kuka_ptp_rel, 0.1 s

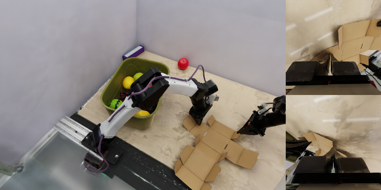R joints -1 127 97 -58 -24 11, 396 -238 42, 3 41 -91, -19 -89 -41, 1. L joints -37 135 104 -37 17 -23, 363 -53 17, 10 -45 -89, -32 -86 40, 0. Camera -133 13 741, 55 31 -78, 50 -87 1

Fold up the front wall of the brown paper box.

R: GRIP(0.0)
